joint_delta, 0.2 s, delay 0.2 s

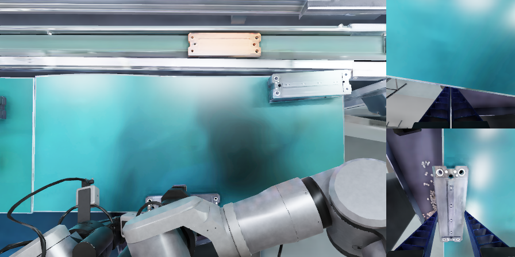R joints -66 -12 89 -105 -52 88 -72, 154 30 16, 0 0 -100, 100 5 0, 53. L joints 5 46 -46 -127 20 82 21, 97 202 -46, 0 0 -100, 22 -97 0, 5. Camera 302 -1 704, 4 1 -100, 0 -100 -1

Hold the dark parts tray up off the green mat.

R500502502499503503504459 L500500500500500500500495
